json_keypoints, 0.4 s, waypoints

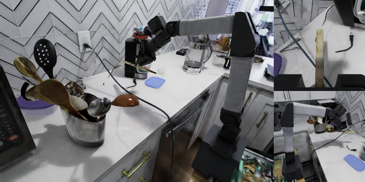R 471 53 198, 71 13 -69, -34 -79 -50, 16. Camera -6 583 474, 57 -64 -52, -72 -69 6
{"arm": {"points": [385.6, 37.3, 281.0, 477.0, 66.9, 206.9, 464.7, 38.5, 189.0]}}

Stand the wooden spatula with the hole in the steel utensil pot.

{"arm": {"points": [367.0, 62.0, 365.6, 455.1, 105.7, 296.2, 446.7, 95.0, 281.6]}}
